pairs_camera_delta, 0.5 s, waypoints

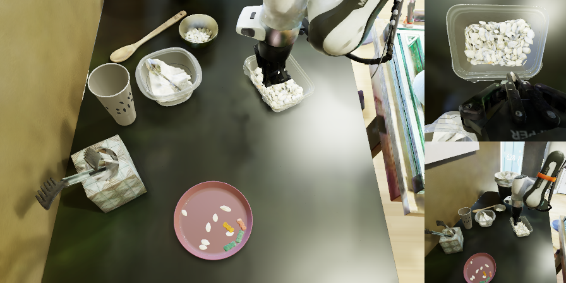R 145 -156 878, 2 46 89, 45 79 -42, 9. Camera 817, 0 -45 -89

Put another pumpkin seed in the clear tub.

position x=+30 y=-47 z=+29 rotation rx=+0.3 ry=-4.9 rz=-8.0 grip=-9
